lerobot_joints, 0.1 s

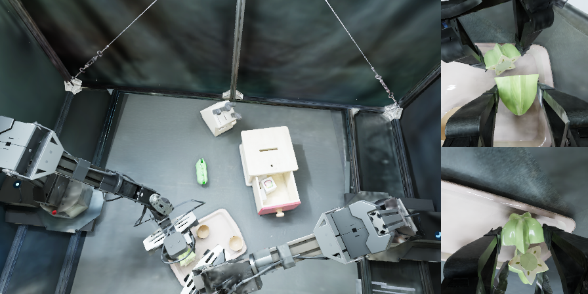R joints 21 40 -20 -11 65 -119, -165 49 30, 12 14 -98, -82 57 -2, 42. L joints -4 7 43 -78 31 114, -135 96 48, -54 -41 -73, -62 79 1, 41. Camera -199 5 940, 42 2 -91, 9 -100 2
{"right_j1.pos": 21.2, "right_j2.pos": 39.8, "right_j3.pos": -20.3, "right_j4.pos": -10.6, "right_j5.pos": 65.1, "right_j6.pos": -118.7, "right_grip.pos": 61, "left_j1.pos": -4.2, "left_j2.pos": 7.4, "left_j3.pos": 43.4, "left_j4.pos": -77.8, "left_j5.pos": 30.6, "left_j6.pos": 113.6, "left_grip.pos": 59}

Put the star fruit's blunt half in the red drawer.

{"right_j1.pos": 21.3, "right_j2.pos": 39.8, "right_j3.pos": -20.2, "right_j4.pos": -10.7, "right_j5.pos": 65.0, "right_j6.pos": -118.7, "right_grip.pos": 49, "left_j1.pos": -4.2, "left_j2.pos": 7.4, "left_j3.pos": 43.4, "left_j4.pos": -77.8, "left_j5.pos": 30.6, "left_j6.pos": 113.6, "left_grip.pos": 0}
